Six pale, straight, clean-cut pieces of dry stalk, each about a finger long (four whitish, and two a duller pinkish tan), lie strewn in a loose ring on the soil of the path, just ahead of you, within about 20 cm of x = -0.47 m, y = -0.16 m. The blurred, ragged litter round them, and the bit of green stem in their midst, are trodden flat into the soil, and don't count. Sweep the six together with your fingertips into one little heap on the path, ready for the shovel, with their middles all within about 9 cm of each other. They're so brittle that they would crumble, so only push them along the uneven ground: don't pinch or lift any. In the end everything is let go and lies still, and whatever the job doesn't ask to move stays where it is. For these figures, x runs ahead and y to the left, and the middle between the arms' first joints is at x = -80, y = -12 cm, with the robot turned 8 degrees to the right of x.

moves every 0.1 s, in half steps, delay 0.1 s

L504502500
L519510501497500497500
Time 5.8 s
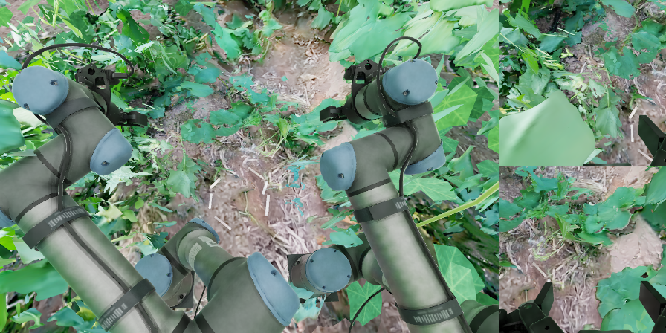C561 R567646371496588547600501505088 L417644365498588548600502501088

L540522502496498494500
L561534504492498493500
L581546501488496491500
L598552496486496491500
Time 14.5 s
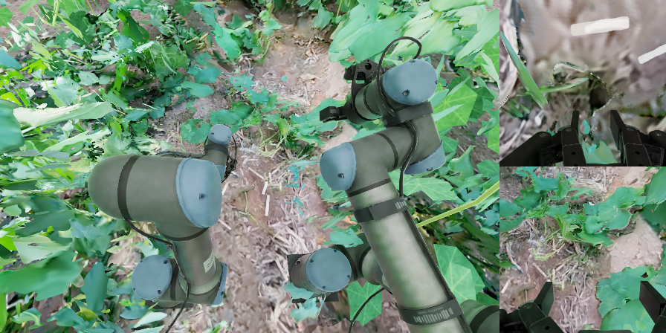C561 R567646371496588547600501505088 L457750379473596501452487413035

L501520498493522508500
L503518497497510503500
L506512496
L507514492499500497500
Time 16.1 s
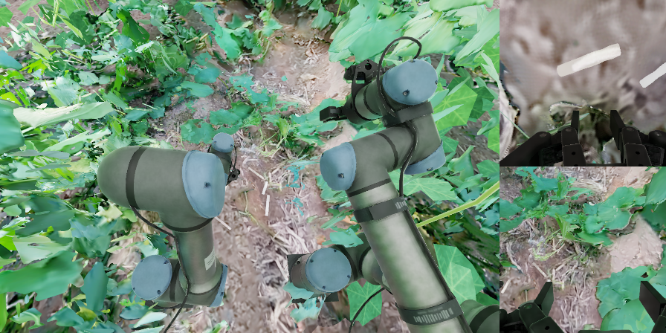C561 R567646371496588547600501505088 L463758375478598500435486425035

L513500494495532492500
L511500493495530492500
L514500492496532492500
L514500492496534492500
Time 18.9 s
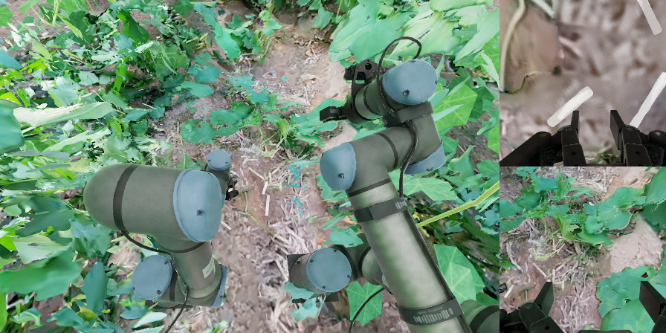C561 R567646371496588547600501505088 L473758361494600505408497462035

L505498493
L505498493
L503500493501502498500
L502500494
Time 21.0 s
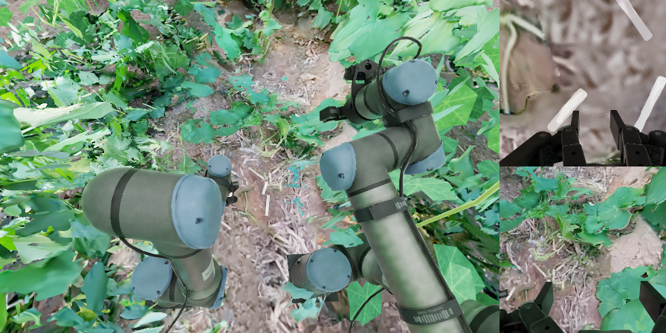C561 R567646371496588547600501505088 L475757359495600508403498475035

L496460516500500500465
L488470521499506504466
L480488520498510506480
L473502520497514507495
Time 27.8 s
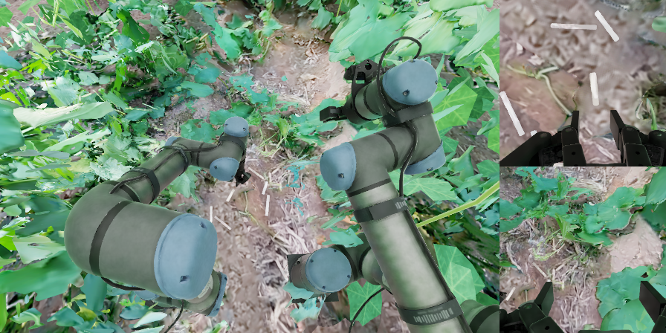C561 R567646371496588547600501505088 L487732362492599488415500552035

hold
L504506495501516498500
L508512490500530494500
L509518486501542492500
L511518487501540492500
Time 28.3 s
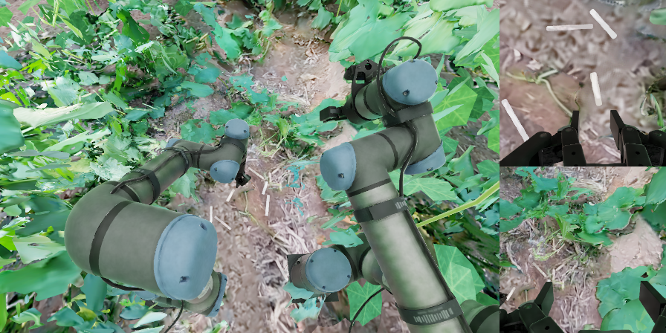C561 R567646371496588547600501505088 L488734361493599489421502562035

L509520488503542493500
L509520486503542493500
L509522488503542493500
L509522488503542493500
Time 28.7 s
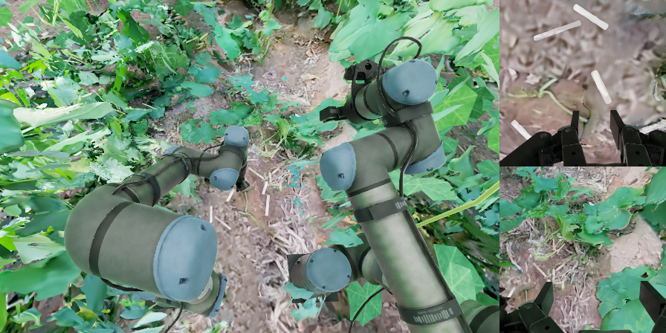C561 R567646371496588547600501505088 L489737358495600492441504580035

L508522490503542493500
L506524489502542494500
L507524492502542494500
L506526489502542494500
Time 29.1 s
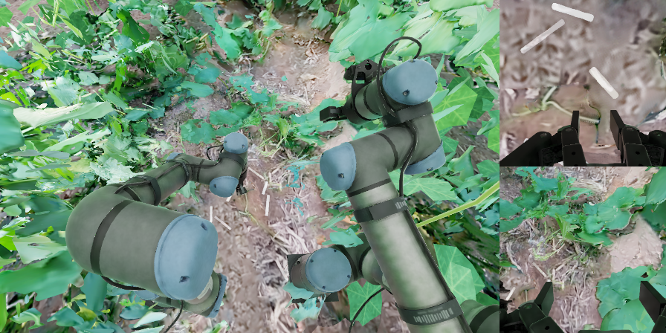C561 R567646371496588547600501505088 L491741357498600495464504593035

L505524491502542494500
L505524491502540494500
L505524493504540495500
L505526493504540495500
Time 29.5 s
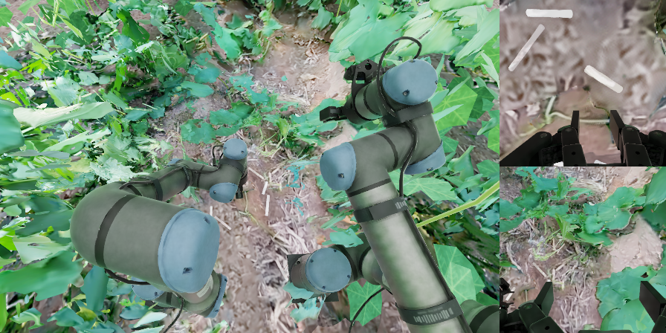C561 R567646371496588547600501505088 L492745356500600497490503599035

L502526494504542495500
L502526494504542495500
L501526496504542495500
L501526498506542496500
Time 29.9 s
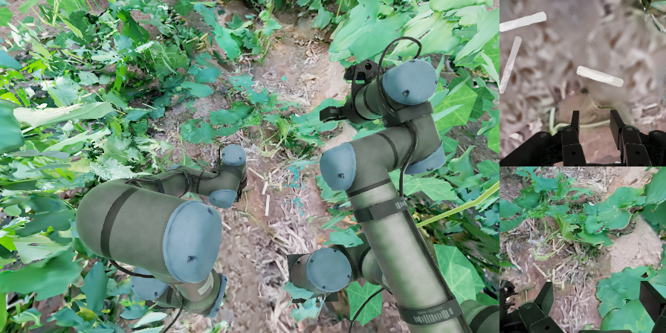C561 R567646371496588547600501505088 L492750355502600499517500599035

L498526499505542498500
L498526499505542498500
L496522500503526499500
L496518500501510498500
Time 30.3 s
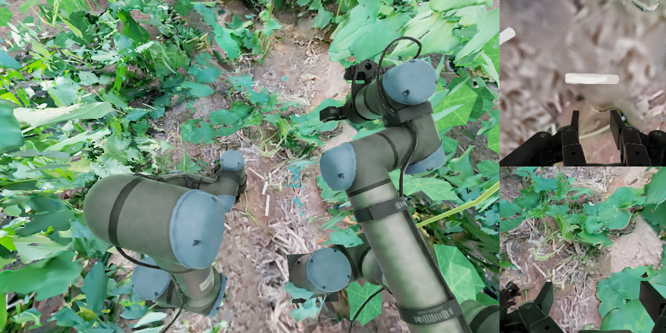C561 R567646371496588547600501505088 L492754355504600502541497591035

L493512502
L493510502
L490508503498500499500
L490508503
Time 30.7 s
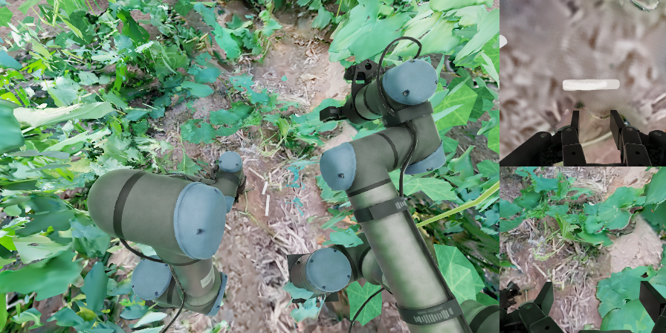C561 R567646371496588547600501505088 L491756355505600502543496590035

L488506504496500499500
L489506507
L487504506
L489504507498500499500
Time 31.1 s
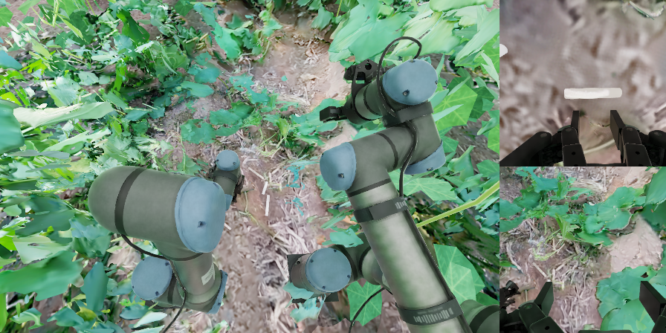C561 R567646371496588547600501505088 L489758356505600500543498590035

L489502507
L487502506496500499500
L486500508497486497500
L485500511497474497500
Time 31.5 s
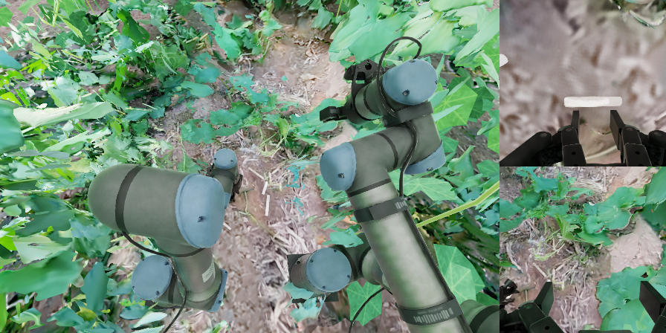C561 R567646371496588547600501505088 L487758357506600499543499590035

L487498512498464499500
L488498510498464499500
L486500510498460499500
L483500511498458499500
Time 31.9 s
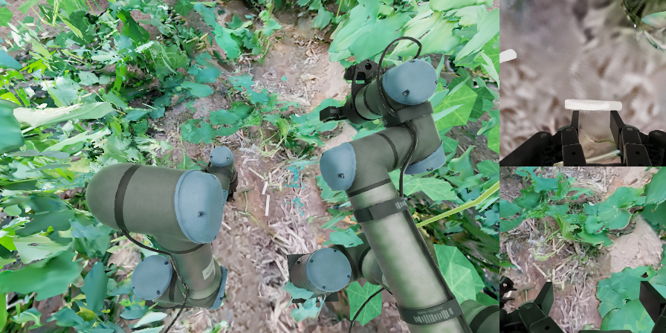C561 R567646371496588547600501505088 L485758359507600499523500597035

L480500507497458501500
L478500507497458501500
L477502504497458501500
L478502502497456501500
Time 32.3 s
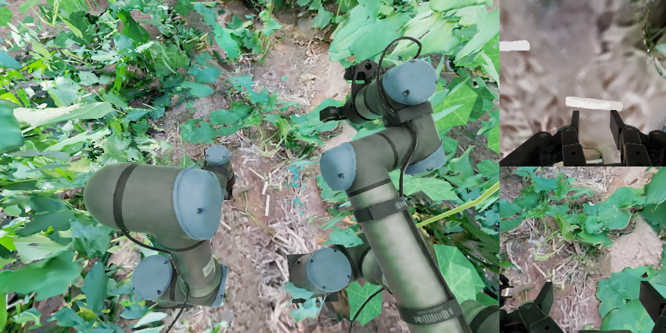C561 R567646371496588547600501505088 L482758361508600500497501600035

L477502500499456502500
L500500500500500500500
L500500500500500500500
L513502499
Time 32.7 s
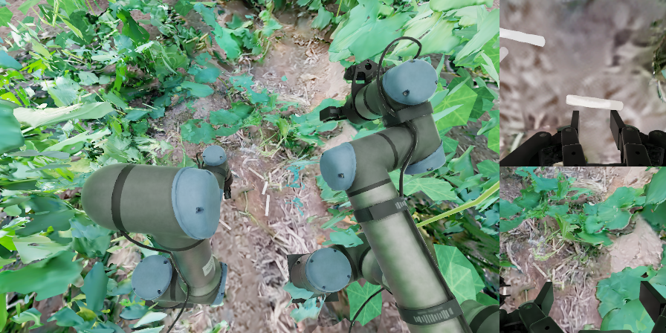C561 R567646371496588547600501505088 L480757361508600501479501598035

L509502499
L515488501
L518464509
L522452508
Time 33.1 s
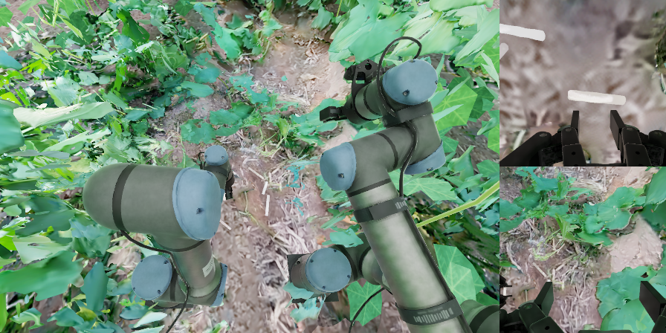C561 R567646371496588547600501505088 L482756361508600500480501598035

L515468506
L506488502
hold
hold
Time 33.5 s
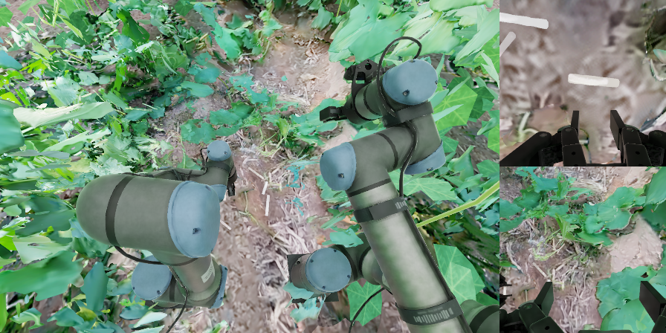C561 R567646371496588547600501505088 L485751362508600501480501598035

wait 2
L505506498500508500500
L508512495501514498500
L508520495501520498500
L503522493501520498500
L498520495501514498500
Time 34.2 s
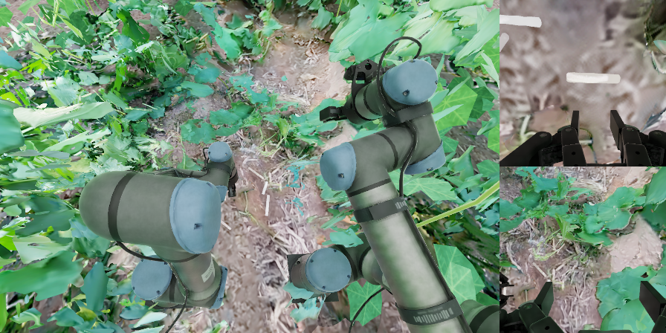C561 R567646371496588547600501505088 L486753362509600501488501599035

L495516496500506500500
L492514499
L491512496
L488508498
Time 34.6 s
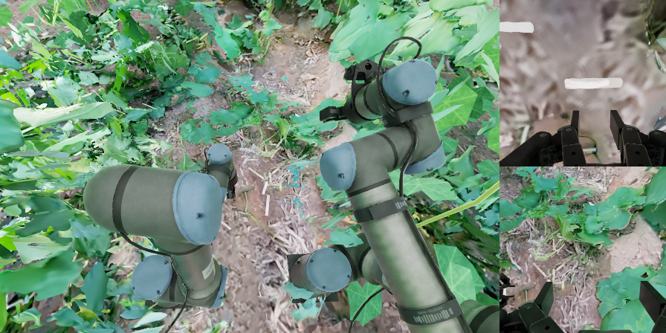C561 R567646371496588547600501505088 L485756362509600500493500600035

L488508498
L485508499
L486508497
L486506497
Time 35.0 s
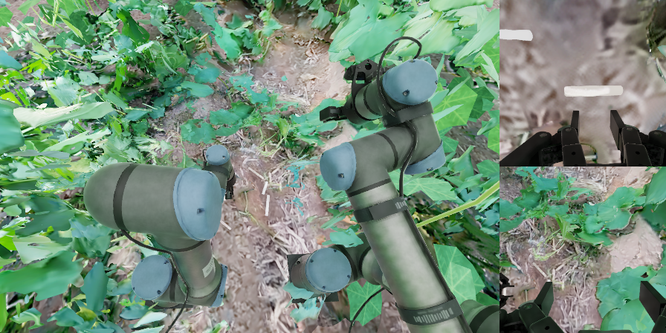C561 R567646371496588547600501505088 L483757361509600500493500600035

L486506497497500501500
L486504497
L484504496
L483500500499498502500
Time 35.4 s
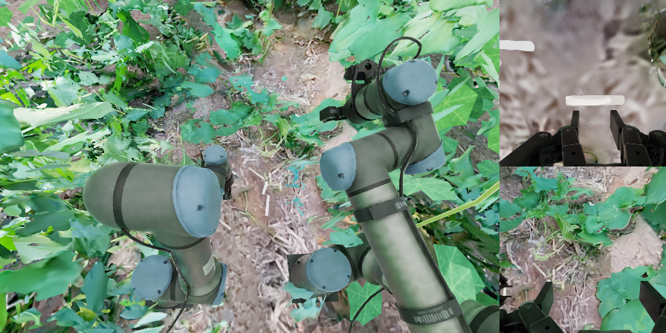C561 R567646371496588547600501505088 L481758361509600499493501600035

L481500499499494502500
L481500499
L482500497499498502500
L482500497
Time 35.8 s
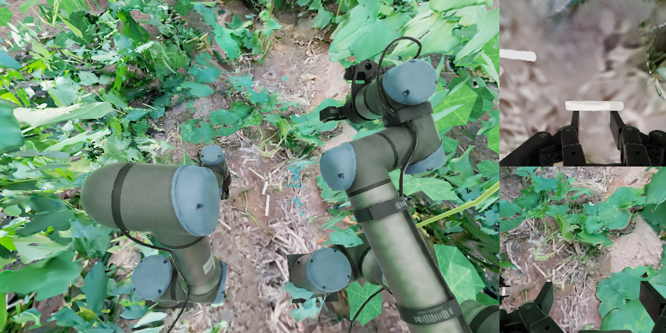C561 R567646371496588547600501505088 L478758361508600499490502600035

L480500497499500504500
L482502497
L480502497
L481502495499500504500
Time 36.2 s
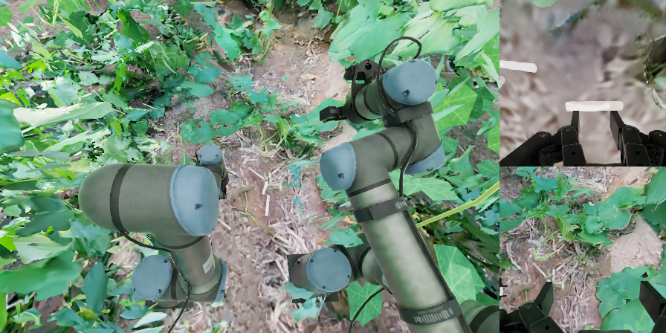C561 R567646371496588547600501505088 L476758361507600499491502600035

L478500496
L481502493498508506500
L481502493499516504500
L484502492499520502500
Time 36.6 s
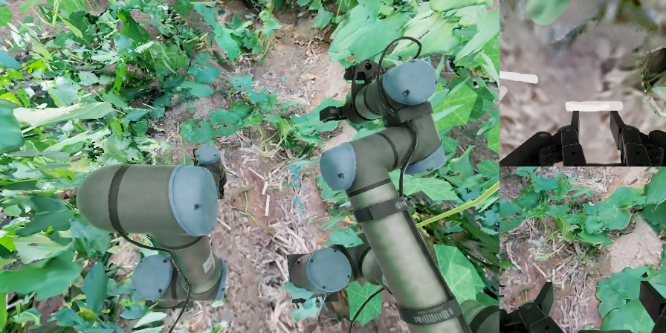C561 R567646371496588547600501505088 L473758361505600499493502600035

L483502494499518502500
L493496495499512502500
L500492496
L508476496
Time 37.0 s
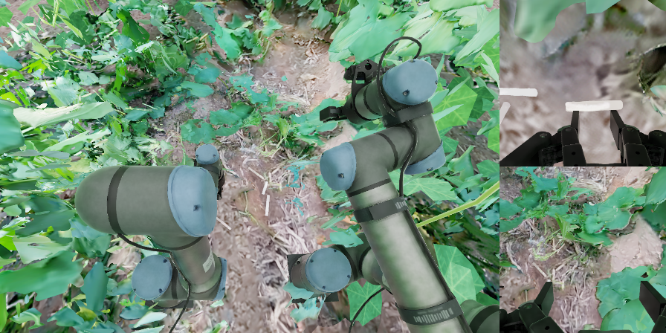C561 R567646371496588547600501505088 L471757360504600498503502600035

L513462500
L499446525501484503466
L484440549500468504466
L472440562502456505466
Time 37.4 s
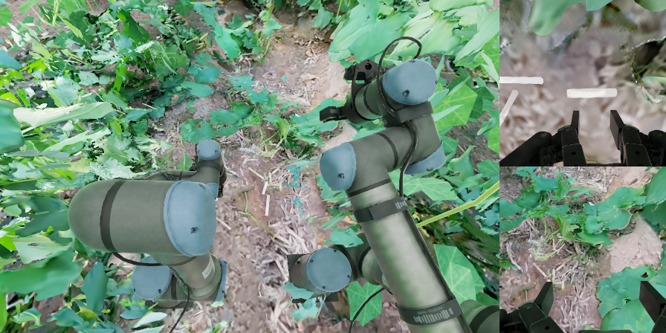C561 R567646371496588547600501505088 L472750362503600498498502600027

L474446558502456505480
L478458547502456505495
L483464540500456504500
L490480520501472503500
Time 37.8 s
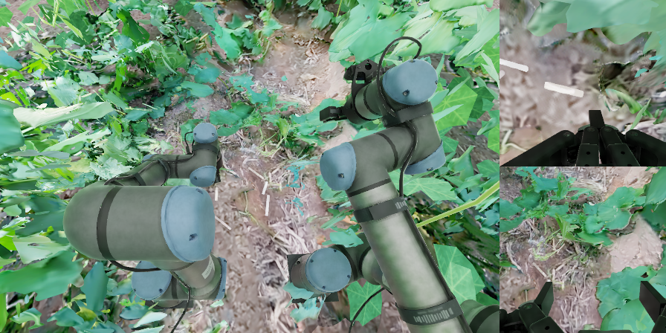C561 R567646371496588547600501505088 L468741372500600499471501596001

L495490509502488501500
hold
hold
hold
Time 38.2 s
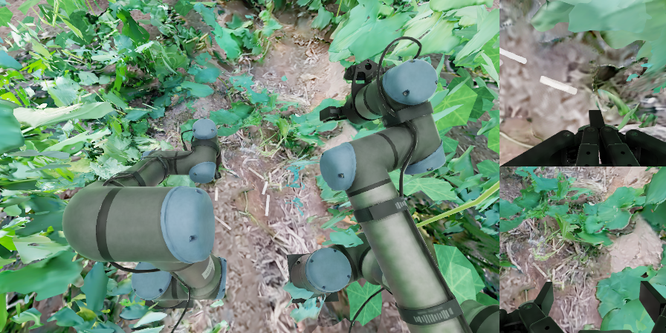C561 R567646371496588547600501505088 L467739374499600500463500593001

hold
L499506502500486500500
L500514506499472502500
L502520507499460504500
L502520507499460504500
L502518507501458503500
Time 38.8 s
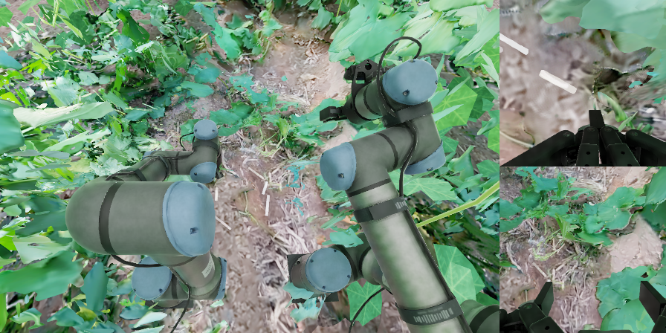C561 R567646371496588547600501505088 L467742374498600499447500585001

L501518509501458503500
L502520507501458503500
L502520505500460504500
L500520504501460503500
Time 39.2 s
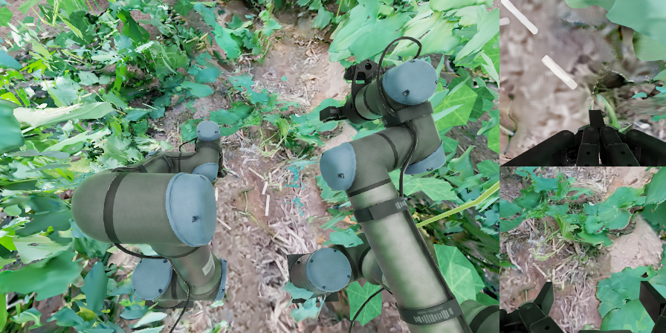C561 R567646371496588547600501505088 L467745376497600500427498568001

L501520503500460504500
L500520504501460503500
L501522503502460505500
L500520504503460503500
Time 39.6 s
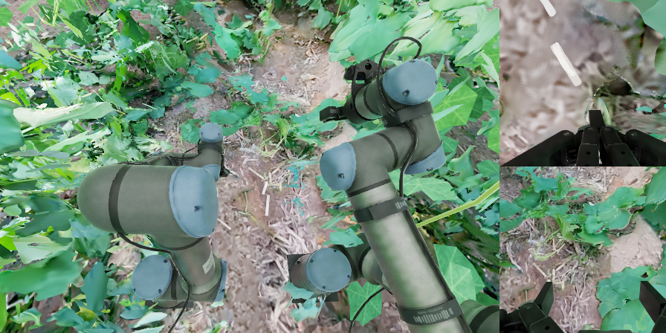C561 R567646371496588547600501505088 L468748376495600499412496547001

L500520500503460503500
L501520498501460503500
L501522498501460503500
L501522498501458503500
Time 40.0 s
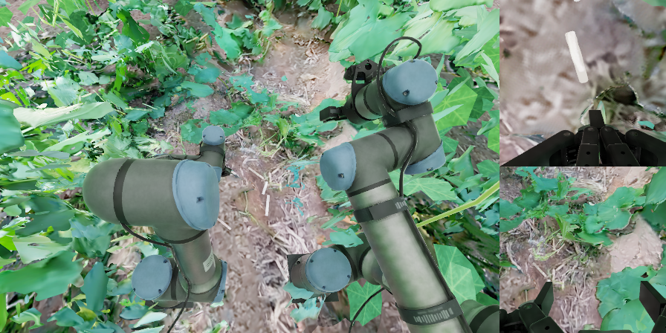C561 R567646371496588547600501505088 L468752377493600500403493523001

L500520500503458503500
L500518496501474503500
L500516494501490503500
L499514491
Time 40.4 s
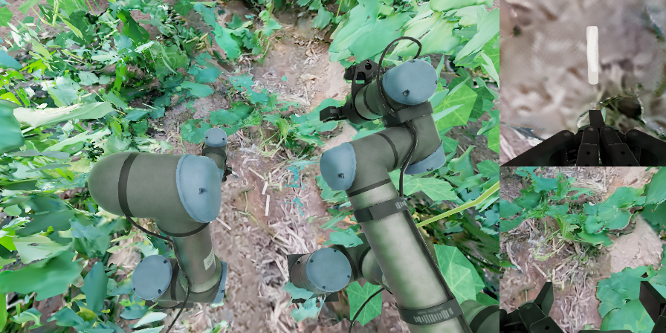C561 R567646371496588547600501505088 L468755376492600499400492502001

L500512489
L500510487
L500508487
L500506487503500499500
